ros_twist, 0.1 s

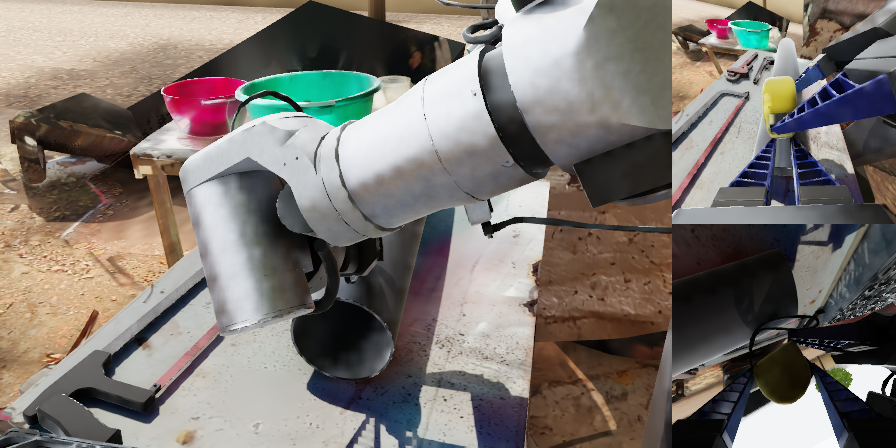R 393 180 176, 62 36 -70, -9 91 39, 79. L 384 209 144, 9 -89 -44, -97 -18 17, 23. Camera 154 819 472, 33 -85 -41, -93 -36 0

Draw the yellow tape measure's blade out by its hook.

right_twist: {linear: {x: 0.000, y: 0.000, z: 0.000}, angular: {x: 0.00, y: 0.00, z: 0.00}}
right_gripper: {position: 0.039}
left_twist: {linear: {x: 0.000, y: 0.000, z: 0.000}, angular: {x: 0.03, y: 0.00, z: -0.01}}
left_gripper: {position: 0.019}
